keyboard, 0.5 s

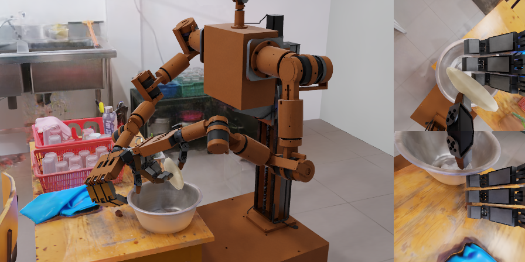R -241 820 1536, 64 75 18, 72 -66 22, 24, tips -139 -56 126, -123 -86 125, -100 -112 121, -80 -139 110. L -83 710 1516, 53 85 -7, -78 46 -43, 15, tips -136 64 124, -131 102 120, -84 106 113, -62 130 103. Base. Camera 913, 0 34 94, 100 0 0

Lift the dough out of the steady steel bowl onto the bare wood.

R> a7 r11 s1 i1 j1 z23 thumb 3 5 5 index -24 -20 6 middle -24 -22 8 ring -23 -22 7 L> x1
